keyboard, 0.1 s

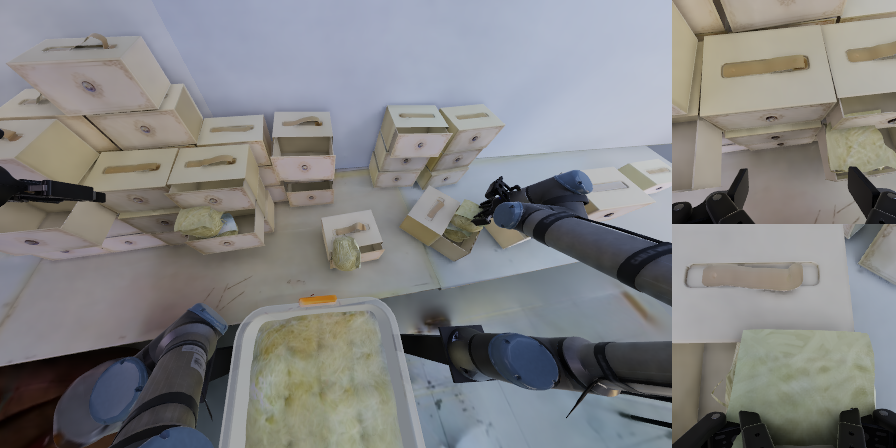R 594 656 420, -27 94 21, 63 1 78, 54. L -538 350 250, -5 88 47, 100 2 6, 88. Camera 785, 4 87 49, 100 -4 0

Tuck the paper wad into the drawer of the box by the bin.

R> a1 r3 s1 x40
